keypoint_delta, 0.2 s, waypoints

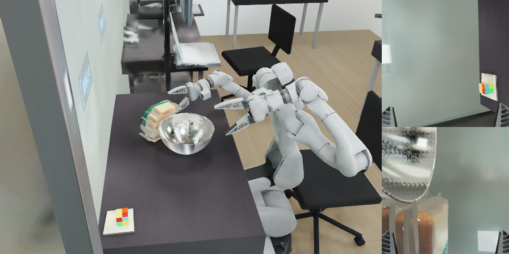R -102 1045 1755, -79 15 -59, -12 -99 -9, 119. L 122 819 1245, -93 36 -9, 37 93 1, 119. Camera 1223, 0 56 83, 100 0 0

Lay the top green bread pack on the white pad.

R499499500498495501500504502
